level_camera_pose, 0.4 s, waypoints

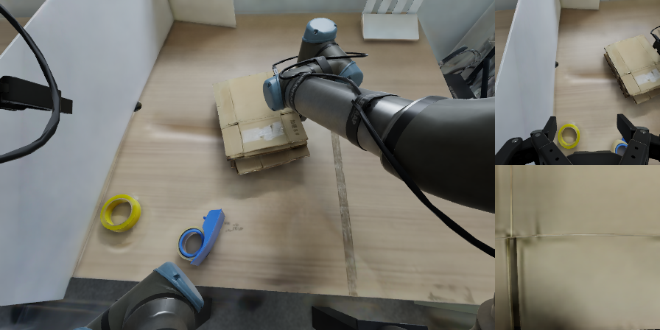R 134 660 522, -10 99 -2, -20 0 98, 52. L -331 262 241, 3 88 48, 100 2 -9, 88. Camera 677, -4 89 45, 100 5 0
R533665381490599498480500598052 L417566310503588548600502491088

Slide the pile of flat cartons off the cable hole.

R528665379486599497480500598052
